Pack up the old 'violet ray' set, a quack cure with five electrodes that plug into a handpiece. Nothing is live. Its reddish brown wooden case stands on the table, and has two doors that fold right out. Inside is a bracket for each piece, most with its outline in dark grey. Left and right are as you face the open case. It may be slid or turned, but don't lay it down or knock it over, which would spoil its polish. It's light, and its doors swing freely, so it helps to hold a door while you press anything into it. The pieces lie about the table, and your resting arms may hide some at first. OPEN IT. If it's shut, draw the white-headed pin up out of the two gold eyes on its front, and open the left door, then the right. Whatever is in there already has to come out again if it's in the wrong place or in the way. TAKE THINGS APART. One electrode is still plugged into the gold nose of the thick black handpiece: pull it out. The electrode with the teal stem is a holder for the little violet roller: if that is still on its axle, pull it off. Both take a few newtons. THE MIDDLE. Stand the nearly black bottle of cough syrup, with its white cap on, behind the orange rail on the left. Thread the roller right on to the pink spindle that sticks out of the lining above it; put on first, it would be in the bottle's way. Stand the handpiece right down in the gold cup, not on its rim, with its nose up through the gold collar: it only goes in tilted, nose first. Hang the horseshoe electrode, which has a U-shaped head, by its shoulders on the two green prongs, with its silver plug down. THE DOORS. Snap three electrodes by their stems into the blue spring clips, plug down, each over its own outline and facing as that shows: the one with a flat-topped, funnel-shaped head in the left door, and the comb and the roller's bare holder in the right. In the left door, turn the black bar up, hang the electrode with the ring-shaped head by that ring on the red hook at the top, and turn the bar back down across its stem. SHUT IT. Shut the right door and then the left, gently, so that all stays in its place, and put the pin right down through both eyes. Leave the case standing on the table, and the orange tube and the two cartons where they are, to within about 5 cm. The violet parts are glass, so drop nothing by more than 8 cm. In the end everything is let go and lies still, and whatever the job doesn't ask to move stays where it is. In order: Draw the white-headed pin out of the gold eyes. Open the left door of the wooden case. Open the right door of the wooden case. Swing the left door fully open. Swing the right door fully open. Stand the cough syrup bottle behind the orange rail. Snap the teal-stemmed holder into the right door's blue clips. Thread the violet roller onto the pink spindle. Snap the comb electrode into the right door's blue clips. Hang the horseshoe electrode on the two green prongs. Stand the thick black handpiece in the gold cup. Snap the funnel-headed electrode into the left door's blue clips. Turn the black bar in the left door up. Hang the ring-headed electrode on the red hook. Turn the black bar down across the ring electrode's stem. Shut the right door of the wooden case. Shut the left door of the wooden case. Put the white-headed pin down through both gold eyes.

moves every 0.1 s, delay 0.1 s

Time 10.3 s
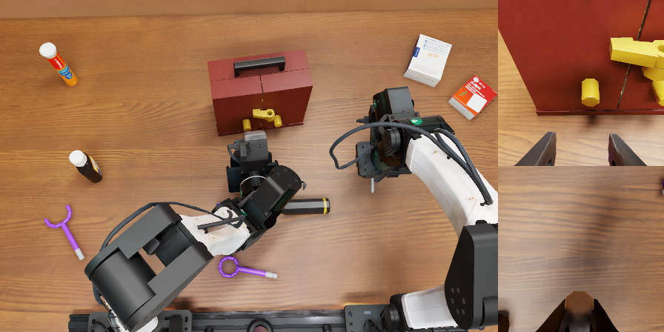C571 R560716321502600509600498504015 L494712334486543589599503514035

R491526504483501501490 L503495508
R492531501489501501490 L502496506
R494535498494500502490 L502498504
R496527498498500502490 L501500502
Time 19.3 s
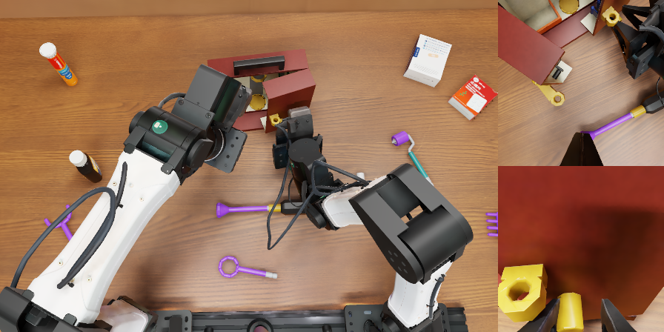C571 R517717348473539588596502529030 L487674326518592535591498458000

R522503485499478496500 L522501571501496501500
R522503485499477496500 L521504570502497501500
R519498492501477497500 L510511547503497500500
R516493497503476498500 L501518525503497500500
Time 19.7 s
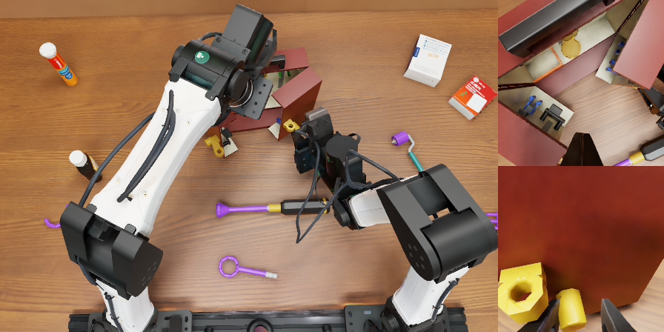C571 R525717347455540580588502548030 L496677345517592535591498459000

R515498496501475498500 L495517510
R513504495500474498500 L492519503499498502500
R510502496501475499500 L492508503
R505499496502476500500 L493500505
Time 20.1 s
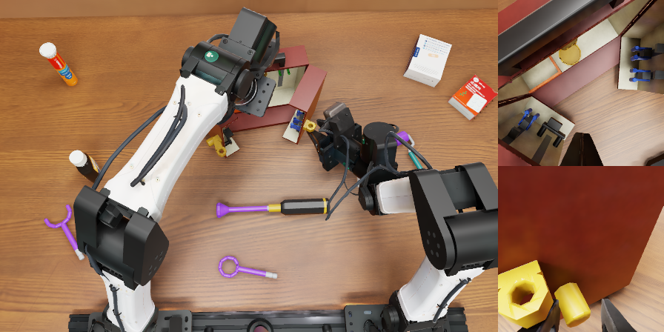C571 R533719348441543568576503564030 L496683346517593534591498459000

R502498495503478500500 L494497506502498501500
R500497494503479501500 L494496506502498501500
R495496485503484501500 L494496506502498501500
R490494477504489501500 L494496506502498501500
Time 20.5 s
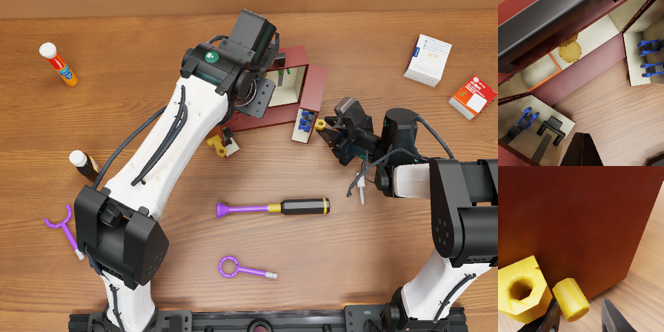C571 R537719349432543559566502575030 L496683346517593534591498460000

R496491475502492501500 L495496506
R505487475501494502500 L497496505
R509484481502494502500 L498496504
R508487482502495502500 L499497504
